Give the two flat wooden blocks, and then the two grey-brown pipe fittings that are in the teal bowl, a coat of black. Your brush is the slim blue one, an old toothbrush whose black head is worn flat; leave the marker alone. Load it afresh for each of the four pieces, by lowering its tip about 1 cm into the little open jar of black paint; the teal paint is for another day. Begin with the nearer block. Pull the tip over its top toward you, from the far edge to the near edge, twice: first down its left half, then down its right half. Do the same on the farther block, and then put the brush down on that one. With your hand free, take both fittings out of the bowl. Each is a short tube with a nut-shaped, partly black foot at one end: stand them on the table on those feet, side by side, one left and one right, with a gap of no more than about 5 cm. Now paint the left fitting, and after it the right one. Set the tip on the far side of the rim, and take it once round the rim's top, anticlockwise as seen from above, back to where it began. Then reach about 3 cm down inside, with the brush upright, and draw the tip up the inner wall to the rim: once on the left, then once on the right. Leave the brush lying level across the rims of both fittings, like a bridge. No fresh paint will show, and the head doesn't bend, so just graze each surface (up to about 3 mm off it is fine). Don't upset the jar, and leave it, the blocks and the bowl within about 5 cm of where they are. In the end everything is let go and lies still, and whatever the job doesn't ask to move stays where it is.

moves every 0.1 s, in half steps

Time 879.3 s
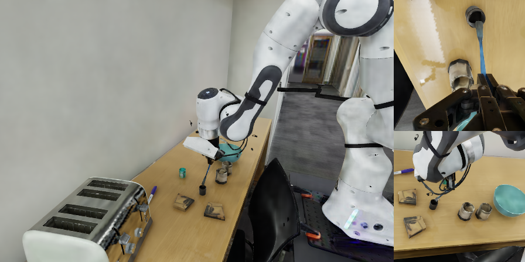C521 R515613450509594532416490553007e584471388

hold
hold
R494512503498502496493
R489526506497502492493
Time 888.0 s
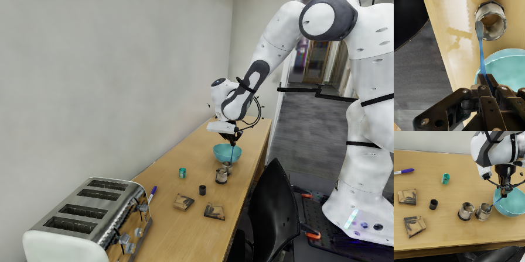C521 R547610491531593522418514556007e585473406

R525498543504500496493
R514498546506502497493
R504500548507502498493
R493500545507504501493
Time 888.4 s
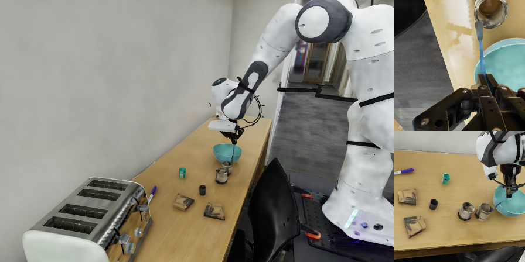C521 R549609496531592523419514557007e584474408

R484502543509506503493
R477502536507506504493
R471502528506506506493
R469500518506508506493
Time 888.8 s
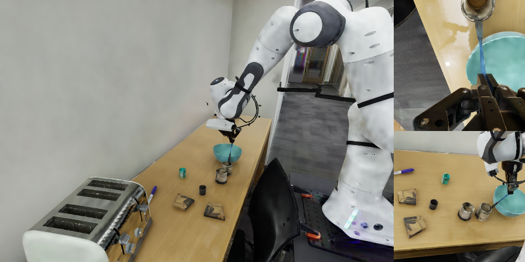C521 R546609500530592524420511559007e582476409

R468500511503508506493
R466500504500506503493
R466502498500506500493
R469502489497506497493
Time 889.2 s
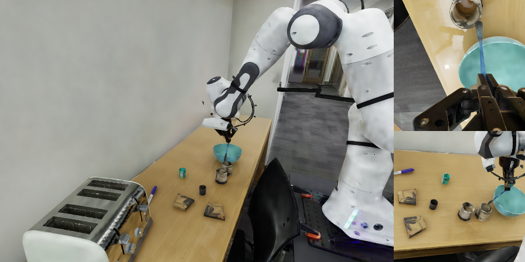C521 R541609499529593522421510561007e581477409

R470502482494504494493
R478492476496504493493
R485484472496502493493
R498472459513494495493
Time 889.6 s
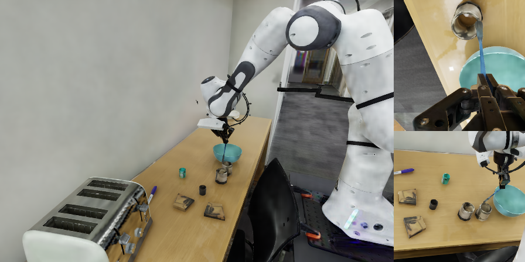C521 R537609496532593519422515560007e579478408

R507462443528488499493
R520464433542482502493
R528474424547478509493
R535494428546474513493
